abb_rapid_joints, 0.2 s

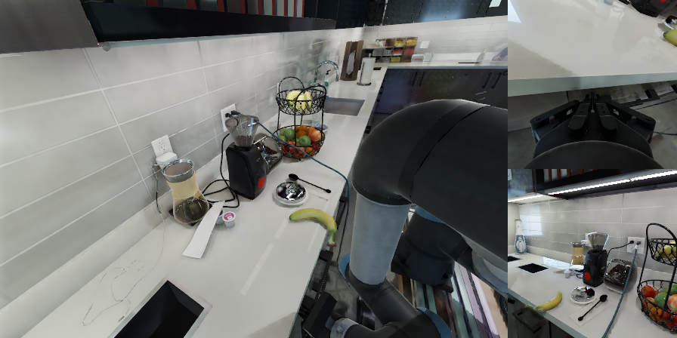R joints -130 -46 145 -200 -133 56, 264 253 -63, 61 -35 -71, -26 -94 23, 1. Camera 228 529 607, 43 -72 -55, -88 -47 -7
MoveAbsJ [-130.5,-45.8,145.0,-199.7,-133.4,55.5], vmax, fine, tool0;
g_MoveTo 1.2;

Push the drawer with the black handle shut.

MoveAbsJ [-131.9,-45.2,144.3,-200.8,-133.5,54.1], vmax, fine, tool0;
g_MoveTo 0.2;
